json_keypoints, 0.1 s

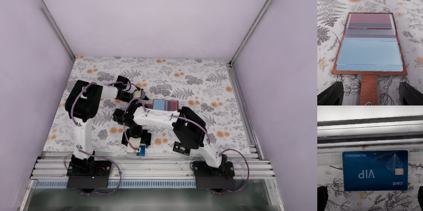R 108 79 47, -34 0 -94, 5 100 -1, 92. L 365 43 37, -5 -89 -45, -100 5 1, 58. Camera -110 4 850, 49 -4 -87, 0 -100 4
{"right": {"points": [148.2, 78.3, 159.8, 104.8, 22.6, 47.7, 110.3, 134.7, 46.1]}, "left": {"points": [370.2, 150.4, 90.8, 325.5, 45.0, 37.7, 403.5, 41.3, 36.8]}}

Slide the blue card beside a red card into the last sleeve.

{"right": {"points": [148.9, 80.9, 153.7, 105.6, 24.7, 41.6, 110.4, 137.8, 40.1]}, "left": {"points": [370.2, 150.4, 90.8, 325.6, 45.0, 37.7, 403.4, 41.3, 36.7]}}
